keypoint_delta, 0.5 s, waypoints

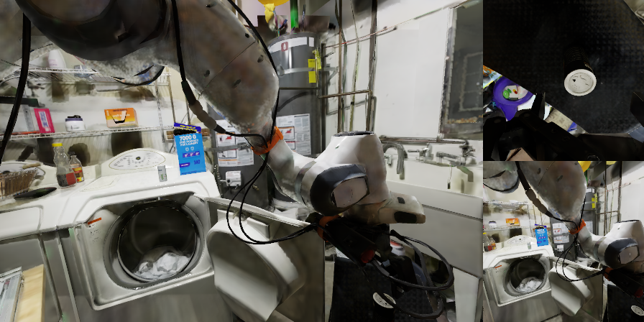R 283 356 389, 22 97 5, -24 0 97, 83. Camera 256, -1 16 99, 100 7 0

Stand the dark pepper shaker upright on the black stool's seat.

done
